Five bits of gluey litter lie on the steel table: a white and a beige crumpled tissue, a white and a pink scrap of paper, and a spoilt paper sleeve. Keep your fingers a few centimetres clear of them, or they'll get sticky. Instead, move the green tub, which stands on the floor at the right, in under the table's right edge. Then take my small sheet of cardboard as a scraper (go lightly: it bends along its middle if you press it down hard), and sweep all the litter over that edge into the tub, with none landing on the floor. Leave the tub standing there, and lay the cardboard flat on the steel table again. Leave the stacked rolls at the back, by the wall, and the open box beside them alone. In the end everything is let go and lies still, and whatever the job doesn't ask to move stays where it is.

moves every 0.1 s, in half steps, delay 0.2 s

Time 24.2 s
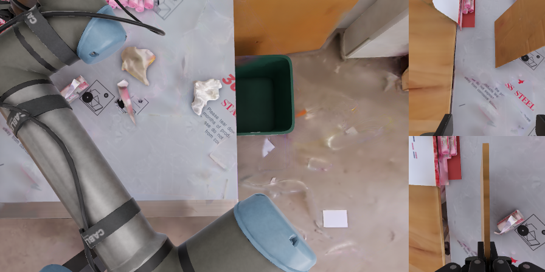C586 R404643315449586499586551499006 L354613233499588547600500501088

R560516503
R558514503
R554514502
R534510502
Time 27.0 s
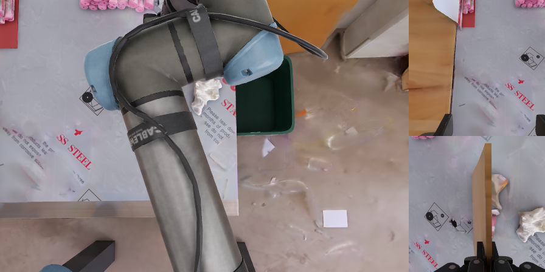C586 R479642307469595500595531498007 L354613233499588547600500501088

R595500501500496500493
R576500501
R560498503
R532500502
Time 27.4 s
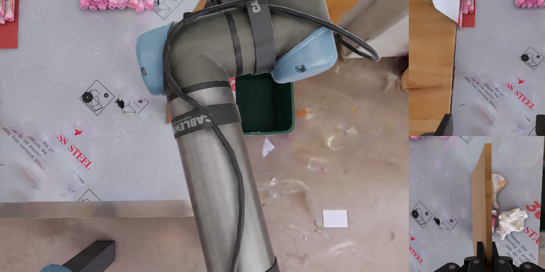C586 R496642308469595499595531500007 L354613233499588547600500501088

R514502502
hold
hold
hold
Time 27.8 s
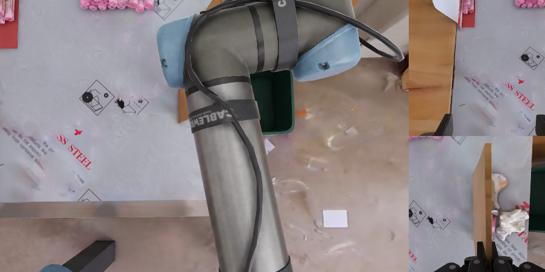C586 R502642308469595500595531501007 L354613233499588547600500501088

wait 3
R518502502
R534502502
R558502503
R568500504
R574500505
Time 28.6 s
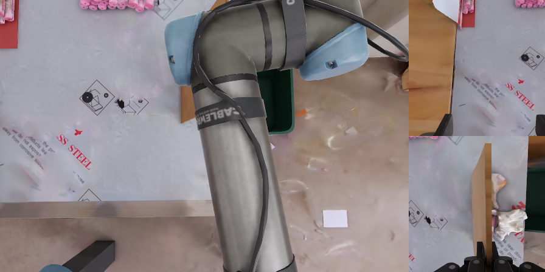C586 R506642308469595499595531501007 L354613233499588547600500501088

R572500507
R568500506
R566500506
R560500505
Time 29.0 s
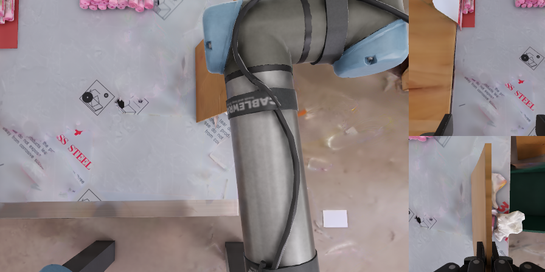C586 R518642309469595499595531501007 L354613233499588547600500501088

R558500505
R552500504
R550500504
R546500505
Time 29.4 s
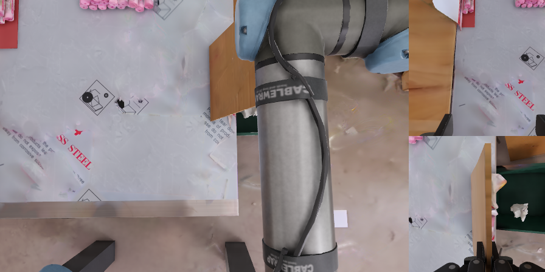C586 R529642310469595499595531501007 L354613233499588547600500501088

R546500505500502500493
R542498505
R540496503500504500493
R536494504
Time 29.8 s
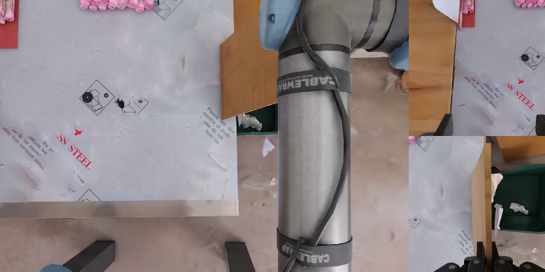C586 R538642311469595499595531500007 L354613233499588547600500501088

R536492504500504500493
R538492504
R542490503
R540490503
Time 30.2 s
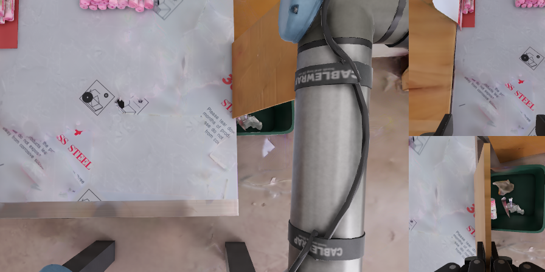C586 R544641311469595500595531498006 L354613233499588547600500501088

R538486503
R524492501
R512494501
R500500500
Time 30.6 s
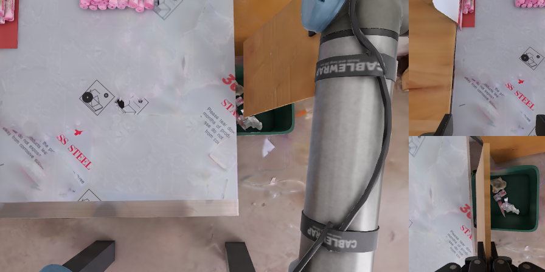C586 R551639312469595500595531498006 L354613233499588547600500501088

hold
hold
R500496502
R500496502
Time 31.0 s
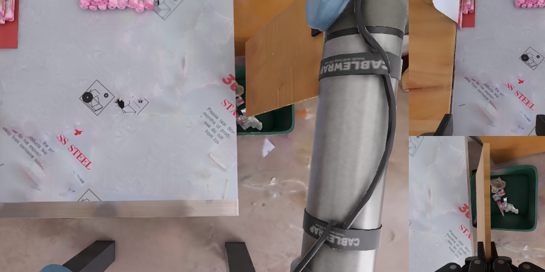C586 R552639312469595500595531498006 L354613233499588547600500501088

R495496491502500504494
R490500481499500510494
R482500464500498520494
R477500455501496526494
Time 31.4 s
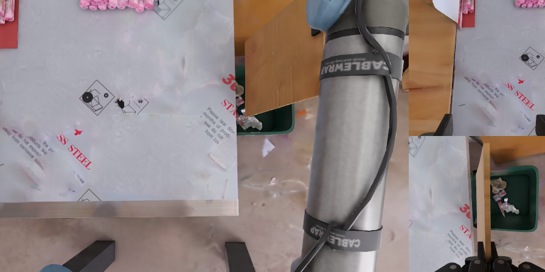C586 R551639311468595500595532498006 L354613233499588547600500501088

R471512438500496532494
R468520432500496534494
R467538420499498538494
R470550416501498538494
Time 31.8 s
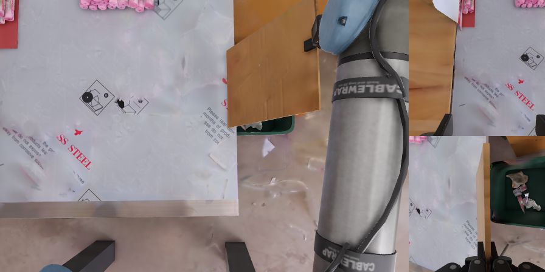C586 R547641302452588499588548500006 L354613233499588547600500501088

R468564412501500540494
R464570411501500538494
R458576410499502540494
R454578410499500538494
